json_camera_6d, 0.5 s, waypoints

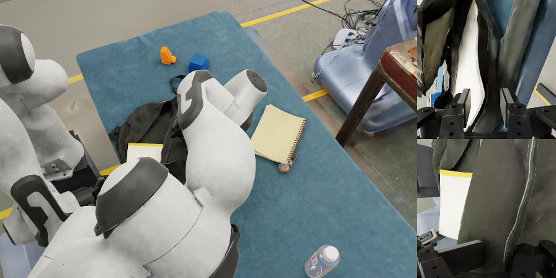R -67 5 1058, -56 43 71, 83 18 53, 0. L -273 142 1097, 69 -30 66, -23 78 59, 30. Camera 1048, 0 -54 -84
{"right": {"position": [-0.067, 0.005, 1.058], "rotation": [-0.101, -0.882, 0.461, 0.826, 0.184, 0.533], "gripper": 0.000}, "left": {"position": [-0.273, 0.142, 1.097], "rotation": [0.688, 0.555, -0.467, -0.230, 0.777, 0.586], "gripper": 0.030}}

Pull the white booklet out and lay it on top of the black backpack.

{"right": {"position": [-0.067, 0.004, 1.058], "rotation": [-0.104, -0.879, 0.465, 0.827, 0.183, 0.531], "gripper": 0.000}, "left": {"position": [-0.261, 0.133, 1.104], "rotation": [0.692, 0.551, -0.467, -0.224, 0.779, 0.586], "gripper": 0.030}}
